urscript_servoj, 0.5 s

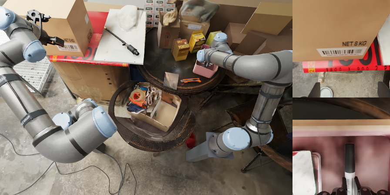R joints -74 -122 -97 -53 92 124, 627 -430 22, -5 2 -100, -95 32 6, 15. L joints -44 -52 -110 -86 70 43, 368 534 438, 48 1 -88, -1 -100 -2, 88. Camera -222 11 1081, 44 2 -90, 8 -100 2
servoj([-1.2899, -2.1297, -1.6999, -0.9248, 1.6002, 2.1662]) # right
rq_move(211) # right
servoj([-0.7713, -0.9102, -1.9263, -1.5084, 1.2276, 0.7439]) # left
rq_move(0) # left

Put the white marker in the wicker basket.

servoj([-1.2892, -2.0377, -1.6399, -1.0767, 1.6002, 2.1661]) # right
rq_move(254) # right
